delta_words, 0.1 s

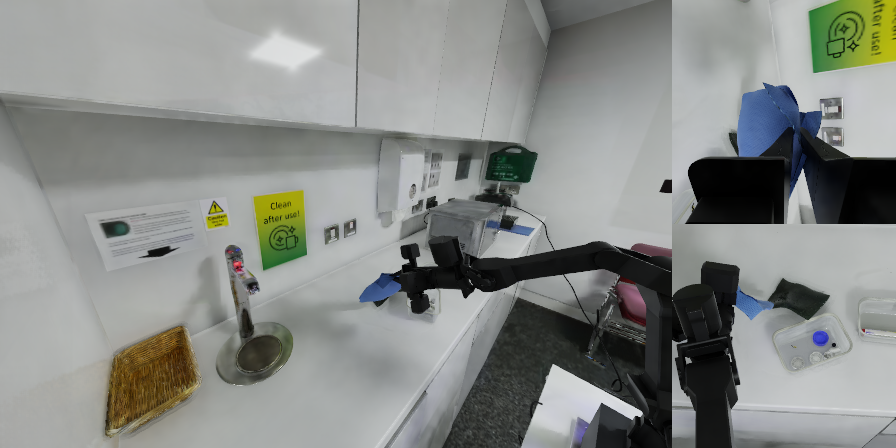R 175 363 579, -65 39 65, -15 -90 40, 3. Camera 570, 0 31 95, 100 0 0

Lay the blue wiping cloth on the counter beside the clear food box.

R left 66 down 88 near 90 tipaway 1 ccw 8 tipright 9 close 3
